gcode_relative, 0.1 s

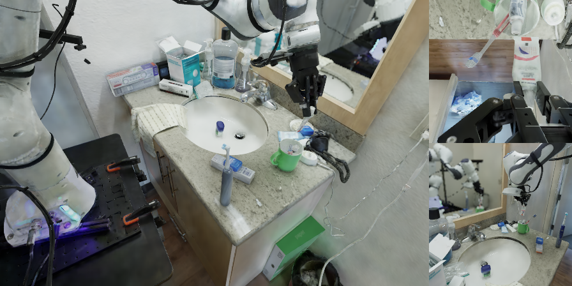R 665 -196 224, -4 -53 -84, 100 3 -6, 22. Camera 170 -516 606, 37 61 -70, 87 -50 2

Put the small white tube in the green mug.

G91 G1 X-1.0 Y2.3 Z-6.3 A-0.9 B0.1 C0.1 S0.3
